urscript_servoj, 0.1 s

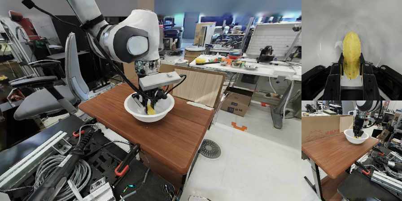R joints -3 23 -2 -133 2 155 -71, 513 -52 30, -2 0 -100, 90 -43 -1, 27. Camera 191 -332 349, 65 54 -54, 62 -79 -4
servoj([-0.0544, 0.4028, -0.0431, -2.3138, 0.0292, 2.6984, -1.2471])
rq_move(177)

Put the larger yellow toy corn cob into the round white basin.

servoj([-0.0560, 0.4203, -0.0414, -2.3146, 0.0303, 2.7360, -1.2494])
rq_move(255)
